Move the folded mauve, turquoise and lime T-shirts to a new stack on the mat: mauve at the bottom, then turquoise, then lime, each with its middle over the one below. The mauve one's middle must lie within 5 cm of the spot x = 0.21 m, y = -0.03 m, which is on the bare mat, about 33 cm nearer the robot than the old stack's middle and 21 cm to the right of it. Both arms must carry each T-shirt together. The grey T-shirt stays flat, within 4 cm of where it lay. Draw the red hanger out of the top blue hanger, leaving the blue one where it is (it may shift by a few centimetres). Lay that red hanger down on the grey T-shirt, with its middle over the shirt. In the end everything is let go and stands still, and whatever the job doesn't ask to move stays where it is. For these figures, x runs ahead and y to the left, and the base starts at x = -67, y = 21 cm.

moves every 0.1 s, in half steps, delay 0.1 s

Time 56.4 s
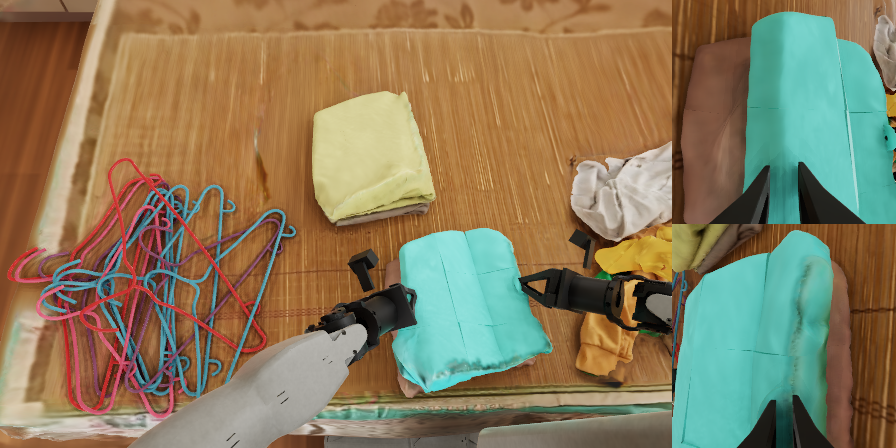C565 R590708317434565538572569506009e699632228 L540708311560564547570429506017e434633214 E500565

R497520492 L496524498e509512491
R493514489 L500516496
R491510489 L498512496
R491508489 L498508496
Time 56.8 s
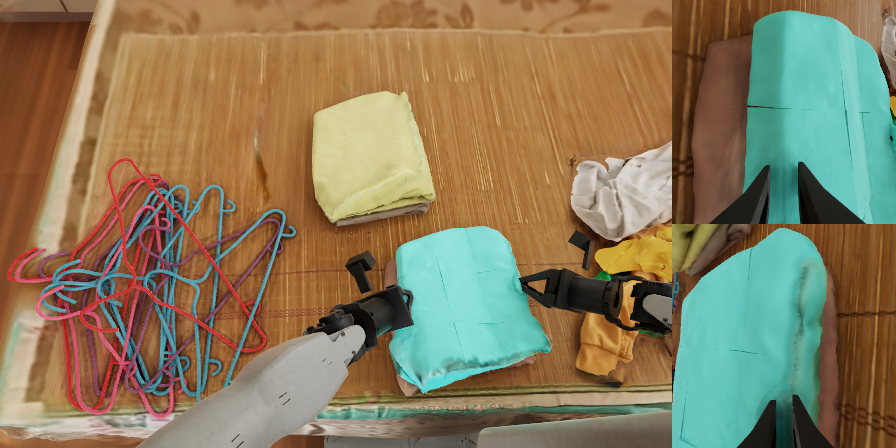C565 R591711318435565539572569506009e699633228 L539711311560564548571430507017e435635214 E500565

R491508487 L500508494
R491508487 L500508494
R491508487 L500508494
R491506487 L500506496
R491506487 L500508496
R491506487 L500508494
R491506487 L500508494
R491506487 L500508494
R491506487 L500508496
R491506487 L500506494
R491506487 L500508494
R491506487500500502540 L500508494500504500534
R491506487500500502540 L500506494500504500534
R493508487498500500534 L498508494498502500528
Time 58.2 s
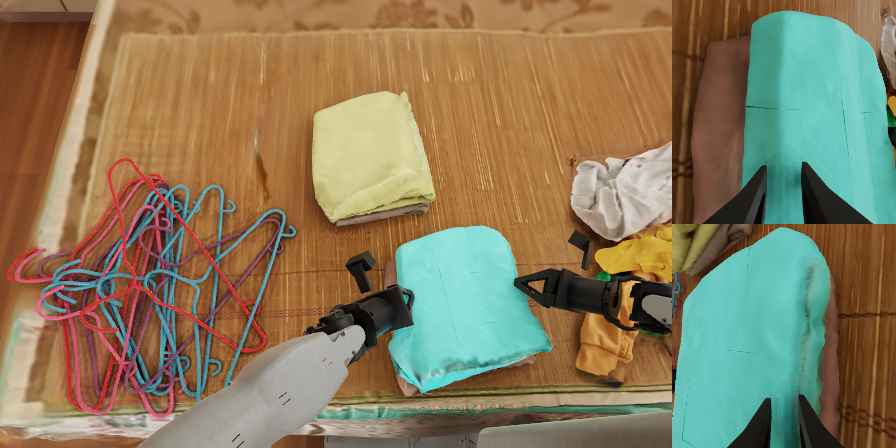C565 R589710318434564539571570507027e699633228 L540711311561564548570429506032e435635214 E500565

R506512496498502496513 L490510499500500504507
R514514499 L486510503
R512510501 L486508501
R512506503 L488508501
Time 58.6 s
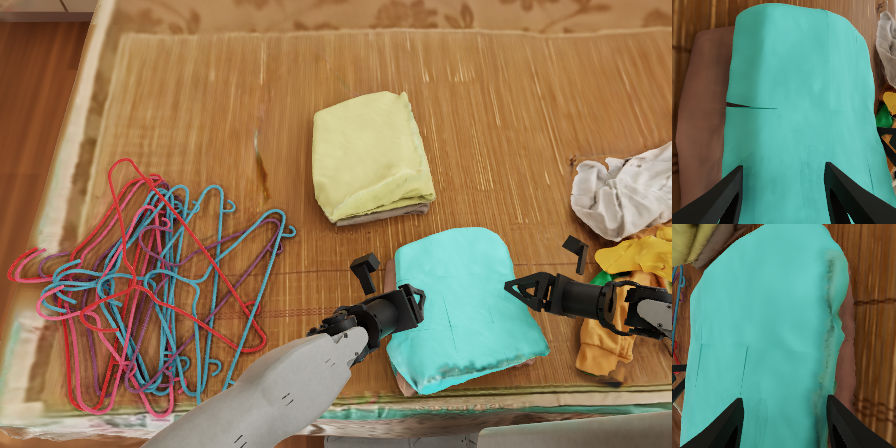C565 R588711316433564538571570506050e698634227 L541710310562563547569428506049e436635214 E500565

R510502507 L492508501
R507500509 L494506502
R505500508 L496504500
R503500508
R503498508
R504500506
R502500504
hold
R524474496 L477476490
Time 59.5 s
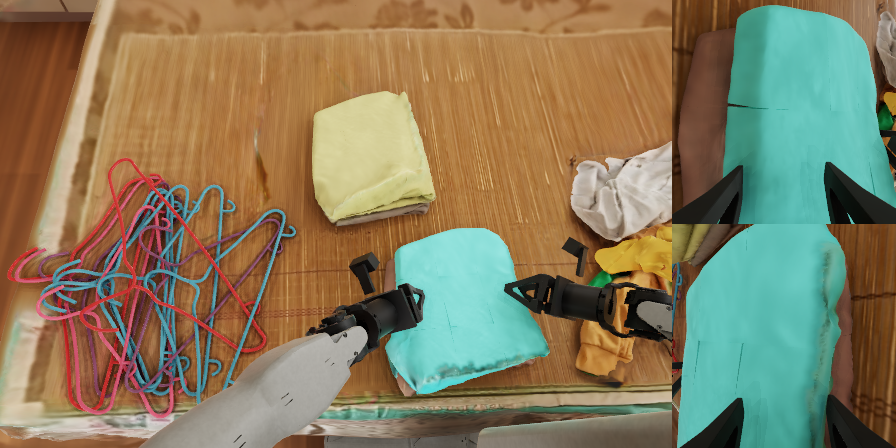C565 R588711315433564537571570506050e699633227 L541710311561563547570428506049e435634213 E500565

R549450489 L455450481
R566430498 L437432488
R573432513 L428430503
R558432534 L430430527
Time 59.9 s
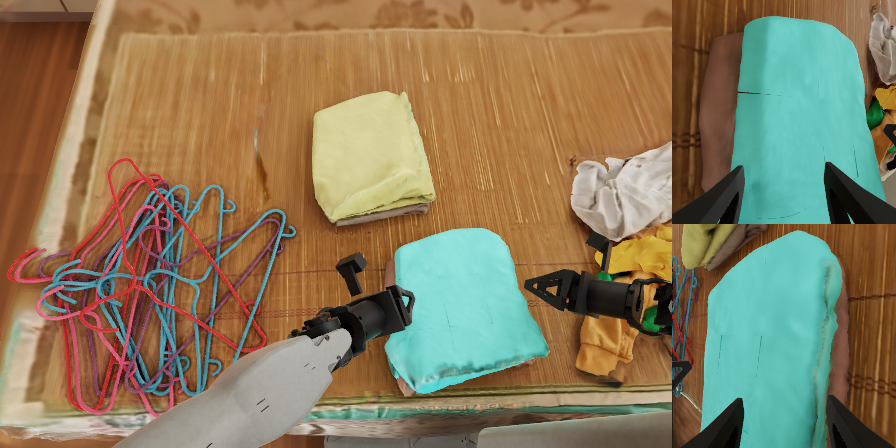C565 R595701315433564537570571505050e705625227 L533702308561564546570429506049e428626212 E500565

R547430547 L429430543
R522444566 L432442564
R502454584e484524531 L431454578
R471472600504498502500e453566537 L436476590e503506522
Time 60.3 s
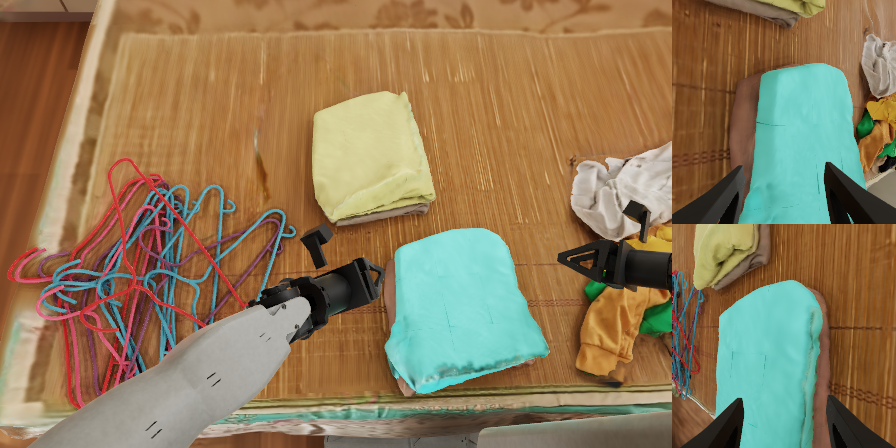C565 R604690324434566537572569505050e710617231 L519690316561565546570429506049e420615215 E500565

R451492605 L433496600500496500500e514526525
R437504602502498502500 L439510604
R447500571 L472508562
R449498575 L469508570
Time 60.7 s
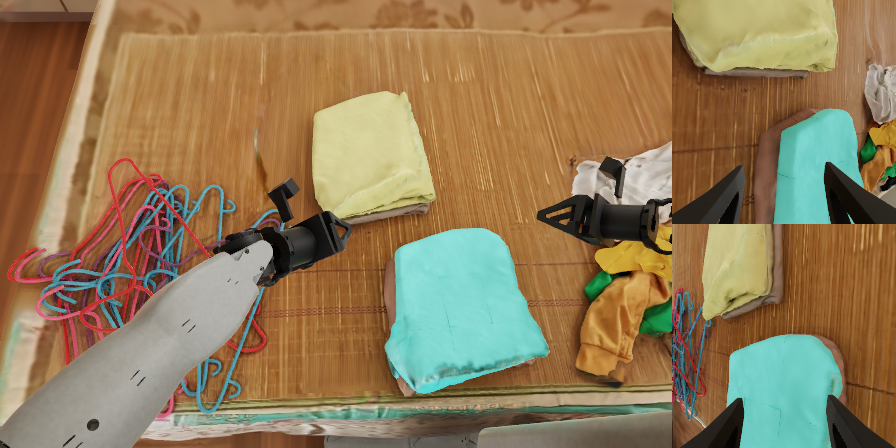C565 R596688343433565537571570506050e700630240 L506689335560565547571430507049e422617220 E500565

R466500552 L483504543
R459512573500498498500 L461510572
R438508592 L454512589502496498500
R422506621e394556589 L440512612
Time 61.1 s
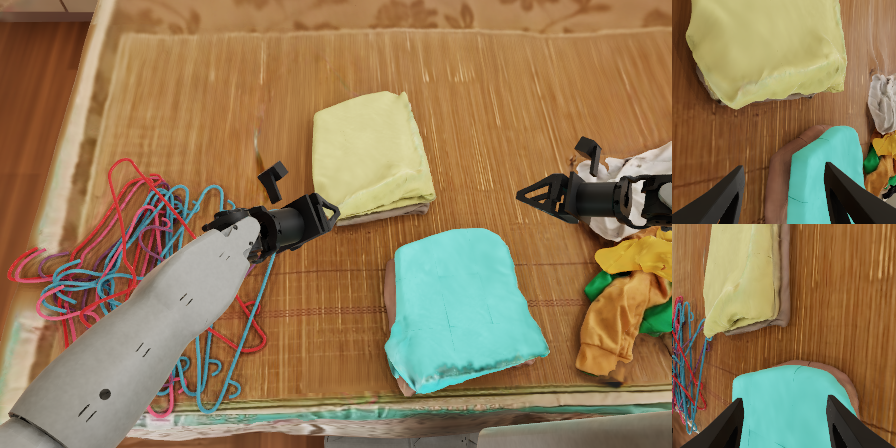C565 R590691354434566535572569506050e690637249 L501692344561565546570429507049e425622226 E500565

R414500625504498504500e390546595 L440510616
R418506615 L447508609
R423508611 L447508609502496498500
R438500592 L460510588
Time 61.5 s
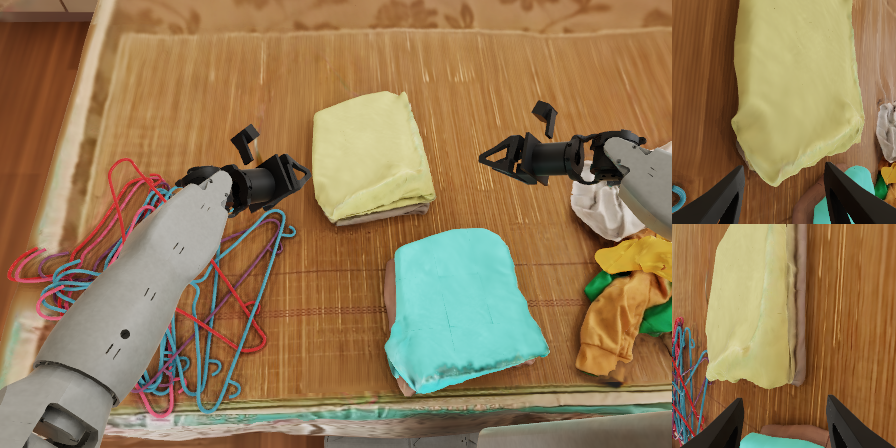C565 R577694375433565535571570507050e672645265 L488695365560564548570429508049e431627238 E500565

R449498577502498502500 L471508572
R463500550e464488554 L483504549
R478502535e483484541 L490500533
R499498522 L497498518e499492518
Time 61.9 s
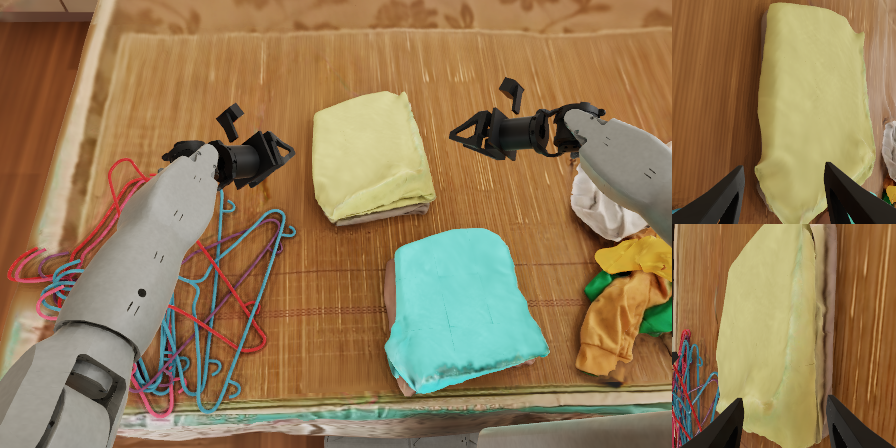C565 R565695386431564534570571509050e660645276 L481697377559564549570429509049e436629247 E500565

R505494514 L502500506e495492510
R502496506 L502498504
L498494506
R502498504 L498496504
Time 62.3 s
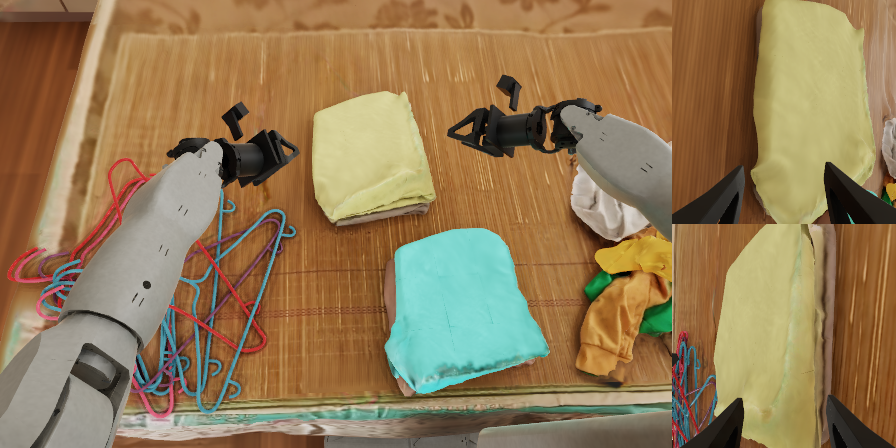C565 R565695388432565534571570509050e659644279 L484698377560565547570429508049e437629250 E500565

L498498502
L498498502
hold
hold
hold
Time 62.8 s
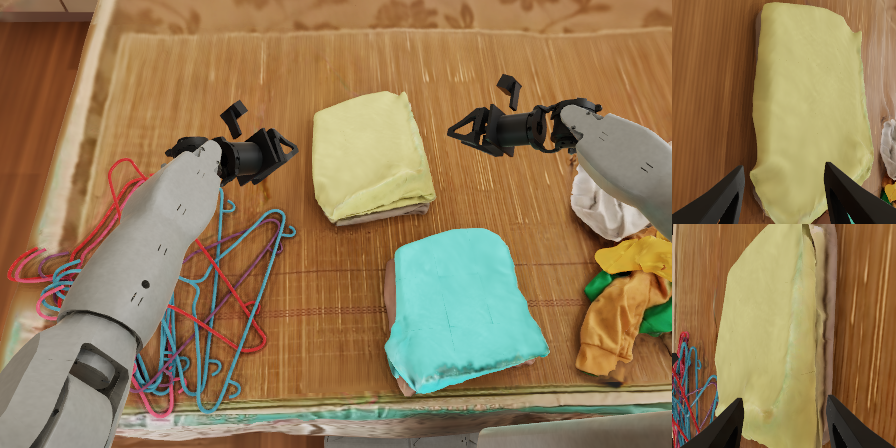C565 R565695388431564534570570509050e659644279 L483697378560564548570429508049e437629250 E500565

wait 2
R477522513 L521522519
R452544527 L540542537
R444554534 L555550550
R416548523 L573546547
R425540519 L563542542
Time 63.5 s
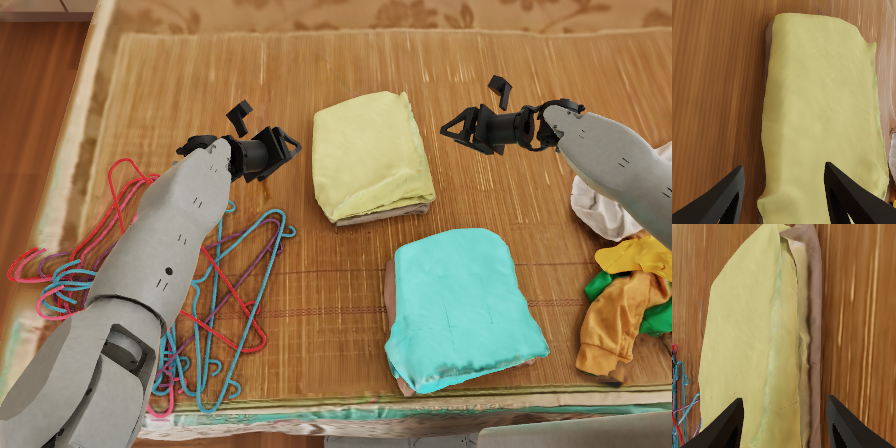C565 R562703395433565535571570507050e651644283 L487704384559564549570429509049e443632256 E500565

R442536524 L548536539e543510551
R455532521 L536532530e533502542
R465532518 L524526528
R475526512 L520516525
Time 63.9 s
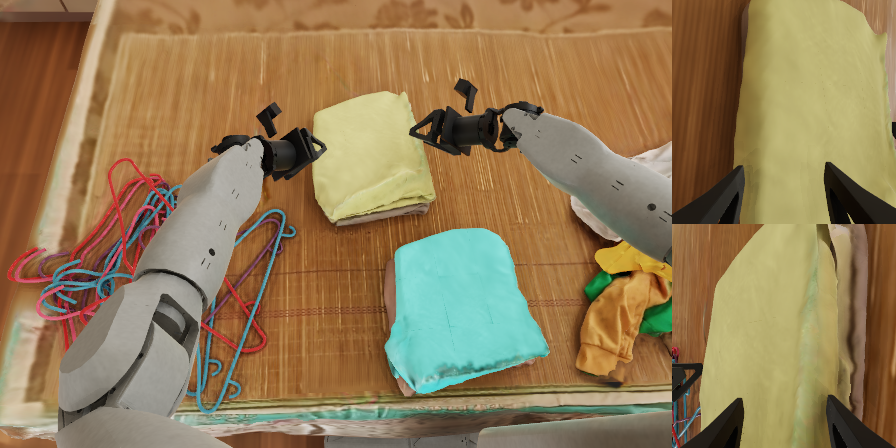C565 R549709398431564535570571508050e638644289 L497712390560564547569428509049e452635264 E500565

R475520508 L521514519
R482512505 L517510513
R486510503 L514512505
R490506499 L510508501
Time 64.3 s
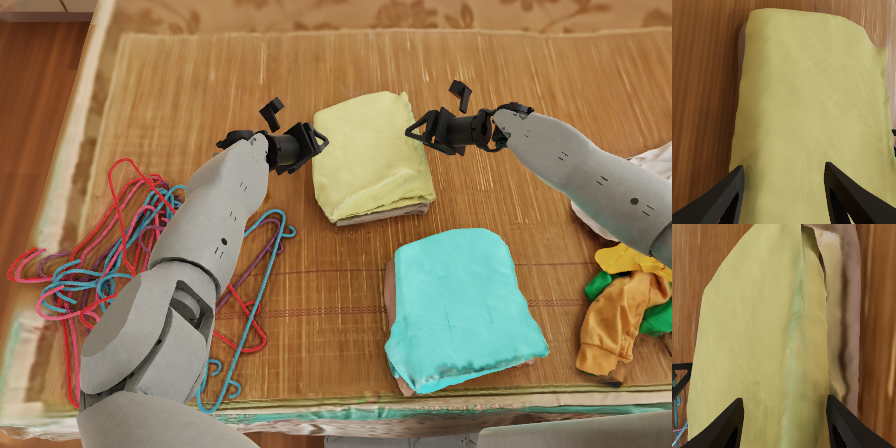C565 R548713401432564535570571507050e634643291 L498714394560563549569428509049e456636268 E500565

R490504495 L504506500
R492504495 L502504500
R496506496 Le494494504
R496504496 L504502498
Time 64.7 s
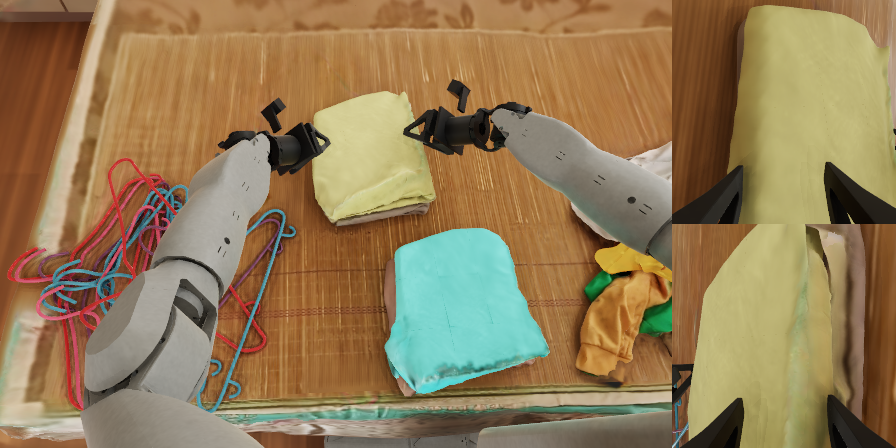C565 R548713401432564535570571507050e633643291 L499714394560564549569428509049e457636269 E500565

R494504496
R496504496
R496502498
hold
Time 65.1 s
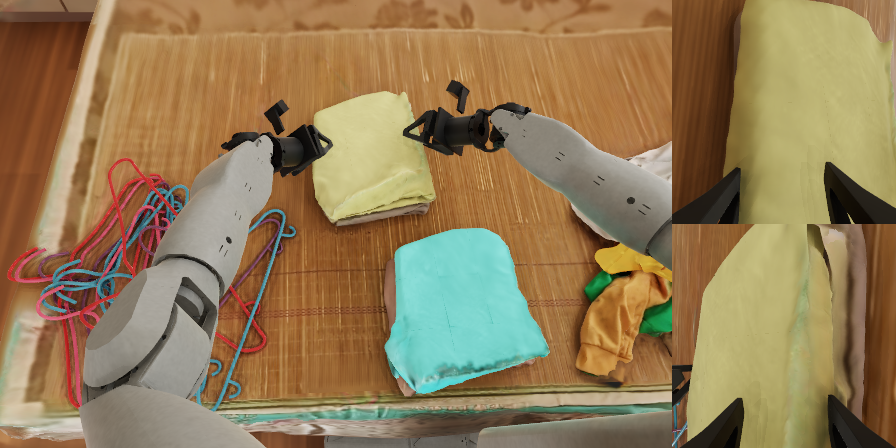C565 R547713401432564535571570508050e633643291 L500715393560564548569428508049e456636269 E500565

hold
hold
hold
hold
hold
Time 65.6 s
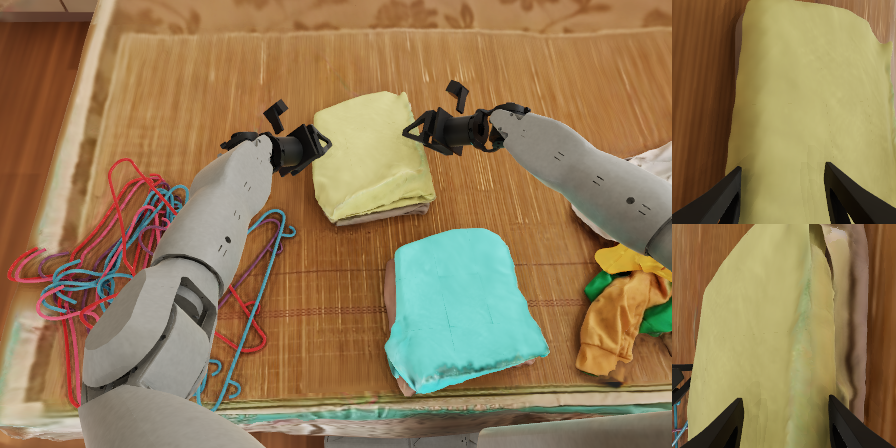C565 R547713401432564535570571508050e633643291 L500715394560564548569429508049e456635269 E500565

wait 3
R500502500500500500460 L500498502500500500460
R498502498500500500460 L500496502500500500460
R496500498500500500464 L502494502502500500464
R498502498500500500480 L506494502502500500485
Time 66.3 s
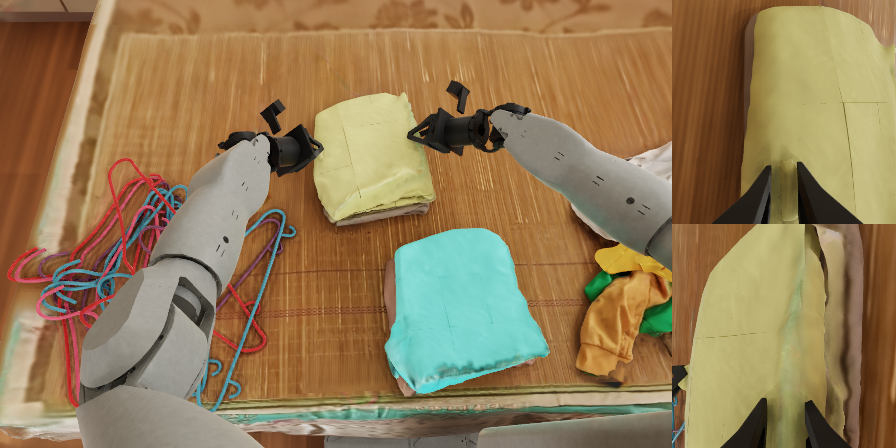C565 R547713401432564535571570508021e633643291 L498715394559565548570430509013e456635269 E500565

R502504500500500500481 L508496501500502498491
R502502500500500500481 L508498499500502498491
L508496501502500498491
L508496503
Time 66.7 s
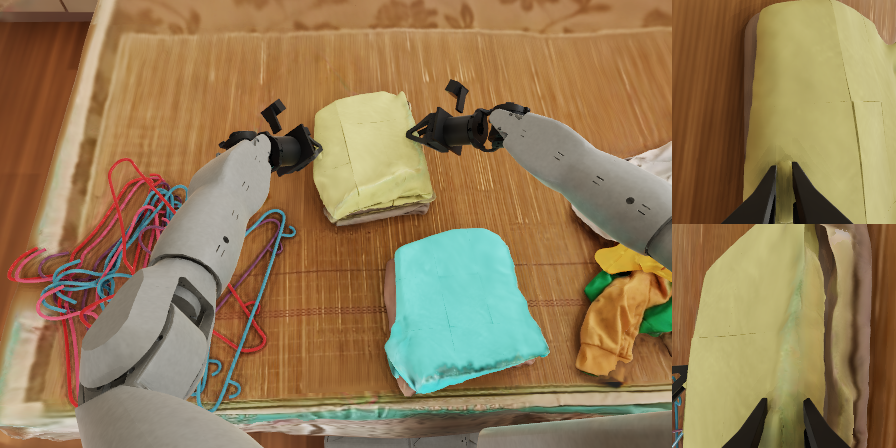C565 R547712401432564535570571508020e633643291 L498715394558565548571430509010e456635269 E500565

L508500499
L504502498
hold
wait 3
R500468500 L502466500
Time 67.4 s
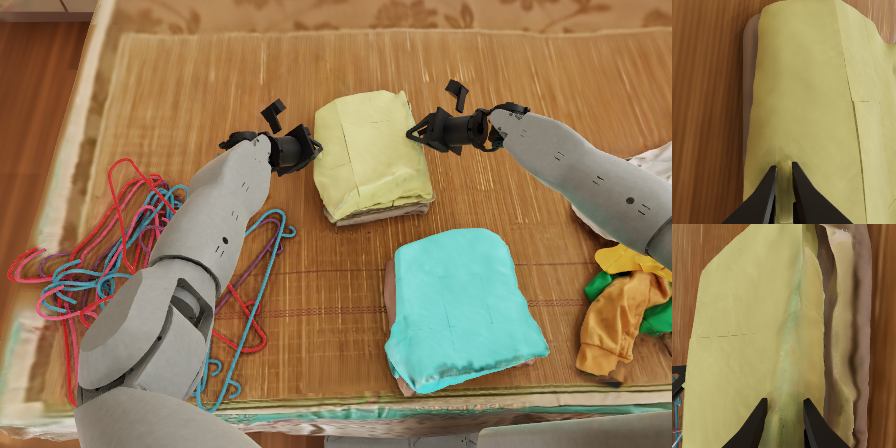C565 R547712401432564535570571508020e633643291 L498715394558565549571430509010e455635268 E500565

R500436500 L502434500
R492410499 L504410500
R494406502 L502404504
R500418494 L500416496
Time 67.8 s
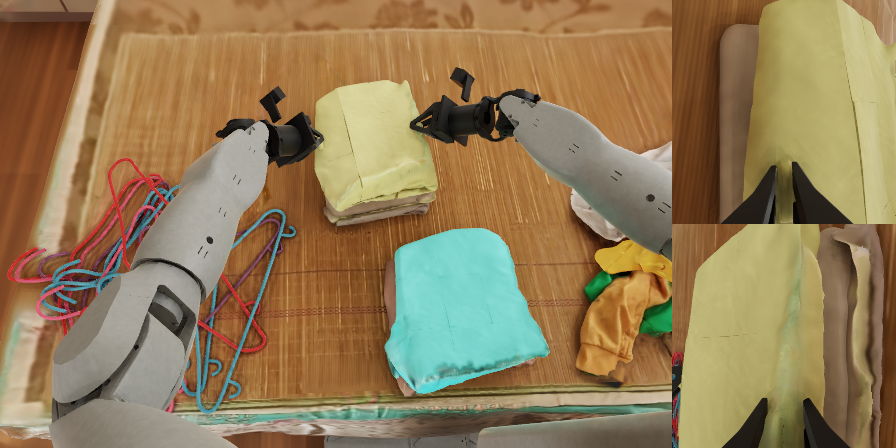C565 R547701401432565535571570508020e638643290 L499703394558565549571430509010e450633266 E500565

R505426486 L505426486
R513442461 L518438463
R524460439 L528456442e453480459
R536484406 L544480411498504498491e450484443
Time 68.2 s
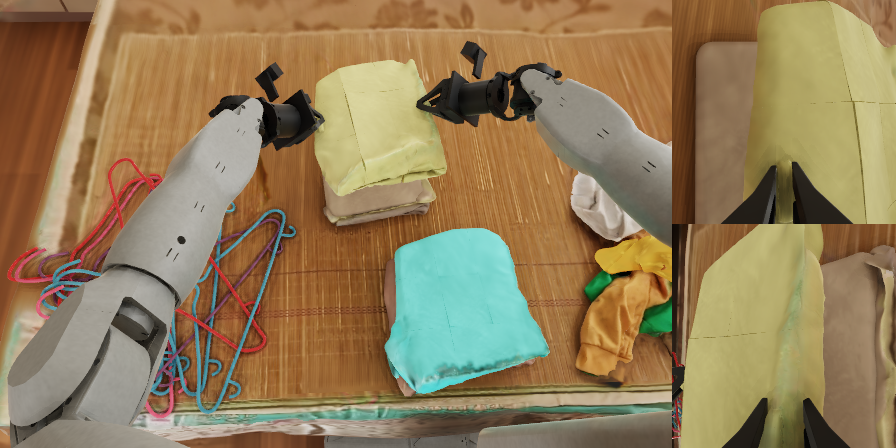C565 R548685398433564537571570509020e645643287 L500687391558564550571430509010e443629261 E500565

R544500385 L549494393
R553510371498500502490 L558504378
R557514367 L563508372498504500491
R559514368496502500490 L561504372
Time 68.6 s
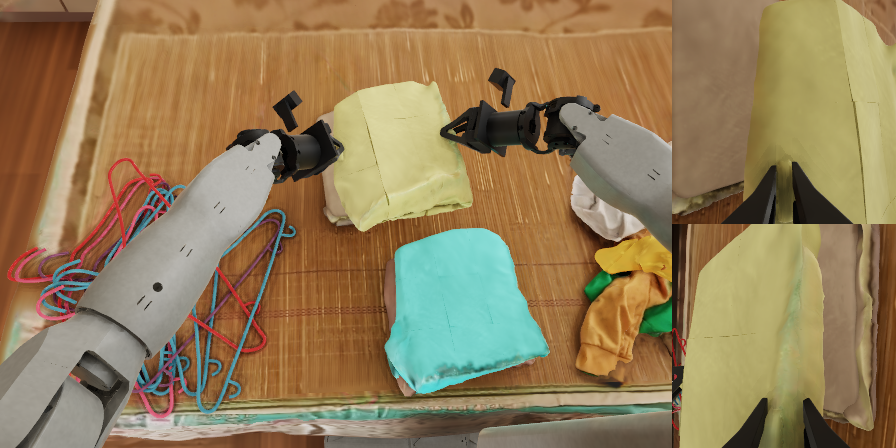C565 R558683378433564537571569509020e661646273 L510686371559564549570429509010e434626248 E500565

R559510370 L558504374
R555508371 L558502374498504500491e479500426
R538508416 L537502420e491506451
R537508418 L542502417
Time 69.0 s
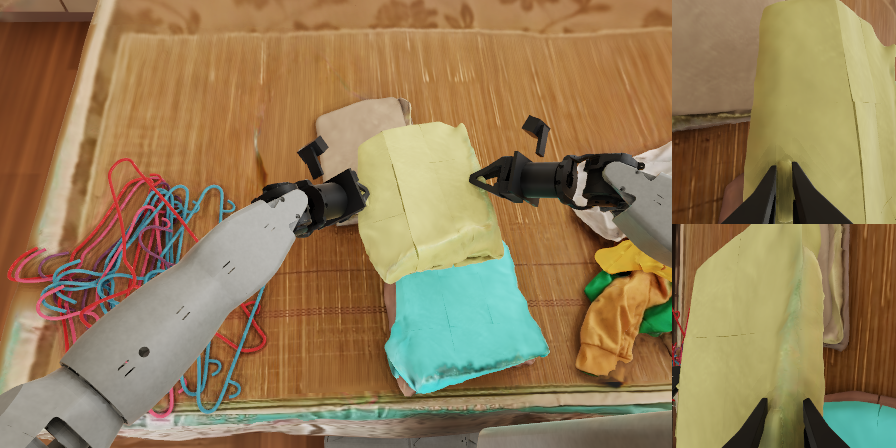C565 R568684355434565537572569507020e678645256 L520686349560565547570429508010e428624236 E500565

R520504447 L524502445
R527500422500500504490e544486435 L541494423
R520504441e529492448 L528502446
R534508416e547480431 L541498423500504500491
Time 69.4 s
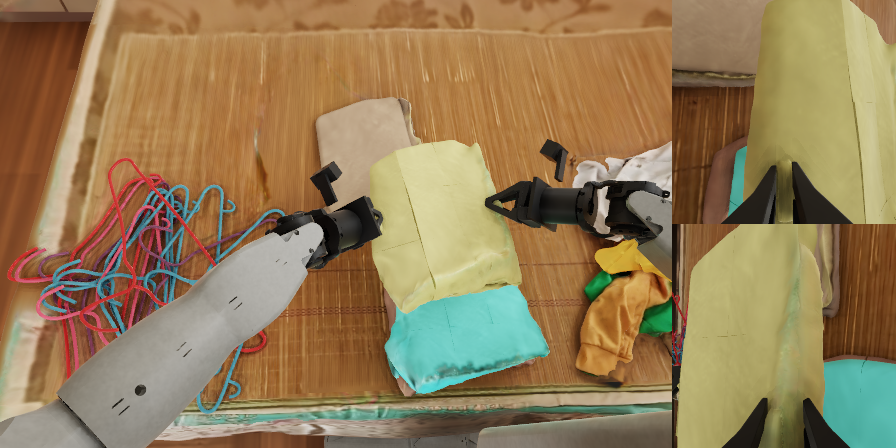C565 R573684344433564537571570508020e686642247 L525685338559564549570429508010e427624229 E500565

R524508433 L528502446
R529510418 L541500423
R520506439 L528506448
R531508426 L537500428500504498491e501506462
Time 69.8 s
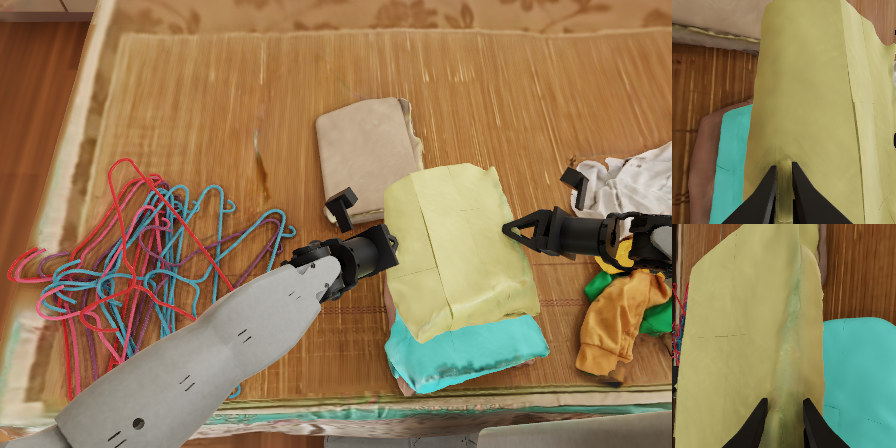C565 R579685332433564538571570507020e693638237 L531685326559565548571430507009e426623224 E500565

R524506443 L523504451e502508472
R524524433498500500490 L532518438
R527536430 L535532432
R526554438 L532546444
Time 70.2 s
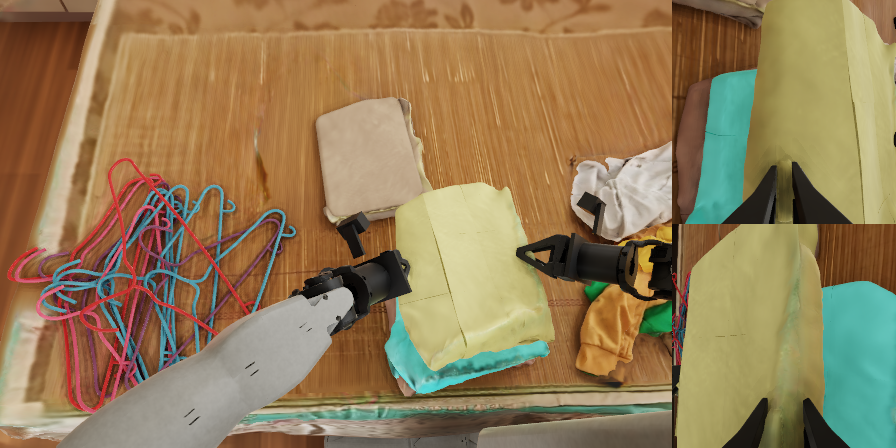C565 R584686322433563539571570507020e699632230 L535687316560564548571429506009e426623219 E500565

R517566451e501500460 L525556456
R506558476e486518473 L513556483
R499556490 L506550496
R496540498 L504536500
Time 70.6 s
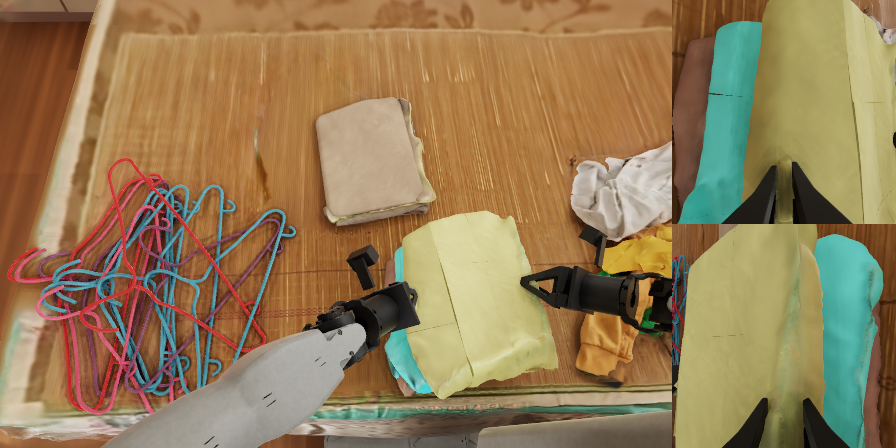C565 R587697314433565537571570507020e701631224 L539698308561565546570429507009e428627215 E500565

R498528500 L504526502
R498516498 L502516500
R496510498 L500512500
R496506498 L500508500
